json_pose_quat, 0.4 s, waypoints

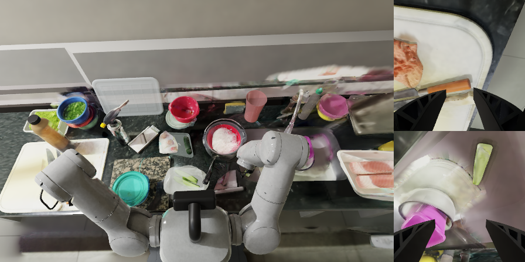R 374 -354 83, 30 -45 -84, 60 77 -20, 63. L 203 587 108, 3 39 -92, -99 -14 -9, 44. Camera -86 -5 1136, 52 -1 -85, -2 -100 0
{"right": {"position": [0.374, -0.354, 0.083], "rotation": [0.219, 0.286, 0.916, -0.175], "gripper": 0.063}, "left": {"position": [0.203, 0.587, 0.108], "rotation": [0.161, -0.744, 0.637, 0.119], "gripper": 0.044}}

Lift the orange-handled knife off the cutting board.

{"right": {"gripper": 0.064}, "left": {"position": [0.249, 0.683, 0.112], "rotation": [0.266, -0.556, 0.775, 0.141], "gripper": 0.045}}
